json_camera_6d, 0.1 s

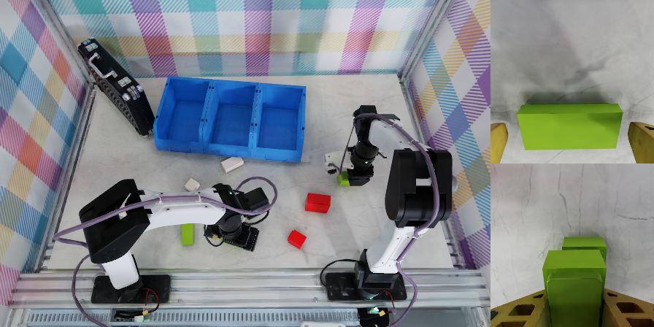R 317 38 1014, 1 52 85, -2 -85 52, 31. L -35 209 953, 3 49 87, 95 27 -18, 85. Camera 950, -2 -50 -87
{"right": {"position": [0.317, 0.038, 1.014], "rotation": [-1.000, 0.017, -0.004, -0.016, -0.852, 0.523], "gripper": 0.031}, "left": {"position": [-0.035, 0.209, 0.953], "rotation": [0.320, -0.828, 0.461, 0.947, 0.265, -0.182], "gripper": 0.085}}

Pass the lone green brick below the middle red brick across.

{"right": {"position": [0.319, 0.033, 1.019], "rotation": [-1.000, 0.026, 0.012, -0.016, -0.866, 0.499], "gripper": 0.000}, "left": {"position": [-0.033, 0.212, 0.957], "rotation": [0.322, -0.827, 0.461, 0.946, 0.266, -0.185], "gripper": 0.085}}
